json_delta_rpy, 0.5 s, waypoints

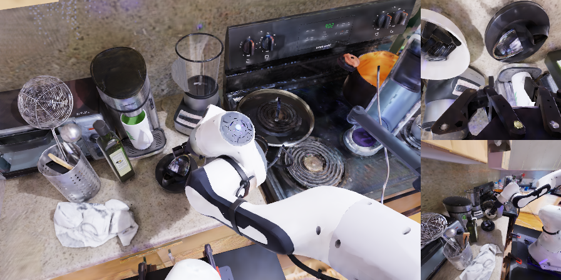R 460 -141 153, 53 19 -83, -19 98 11, 52. Camera -12 -60 832, 57 -18 -80, -31 -95 0

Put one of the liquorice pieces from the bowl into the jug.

{"arm": {"position": {"x": 8.2, "y": -49.5, "z": 3.0}, "rotation": {"roll": -8.4, "pitch": 17.4, "yaw": -20.4}, "grip": 0.42}}
